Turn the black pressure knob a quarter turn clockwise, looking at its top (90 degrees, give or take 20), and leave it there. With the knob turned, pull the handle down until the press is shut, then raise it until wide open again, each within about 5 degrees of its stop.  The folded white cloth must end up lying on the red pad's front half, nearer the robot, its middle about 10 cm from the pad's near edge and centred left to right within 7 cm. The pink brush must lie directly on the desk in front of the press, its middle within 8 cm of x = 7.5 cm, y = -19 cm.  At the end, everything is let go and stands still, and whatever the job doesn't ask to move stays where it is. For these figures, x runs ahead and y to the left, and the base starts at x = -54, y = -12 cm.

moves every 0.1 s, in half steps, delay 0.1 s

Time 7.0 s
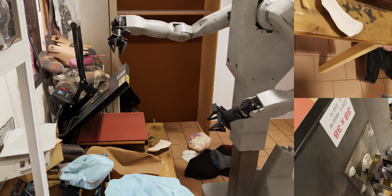C520 R458590669503572431422458453047e558574737 L572657571429557543509447584055e718610558 E500549

B520502500
B520503500
B520503500
B520503500
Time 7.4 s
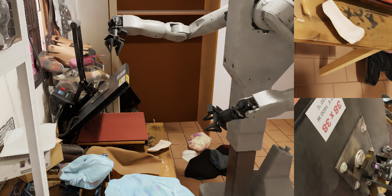C520 R453590669503572431422458453047e553574737 L567657570429557543509447584055e713610557 E500549

B520503500
B520503500
B520503500
B520503500
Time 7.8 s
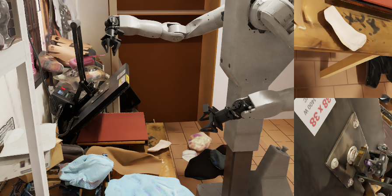C520 R448590668503572431422458453047e548574736 L562657569429557543509447584055e708610557 E500549

B521503500
B521503500
B521503500
B520503500
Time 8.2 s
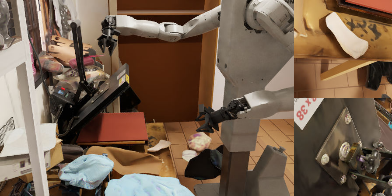C520 R443590667503572431422458453047e543574735 L558657569429557543509447584055e703610556 E500549

B520503500
B520503500
B520503500
B515502500
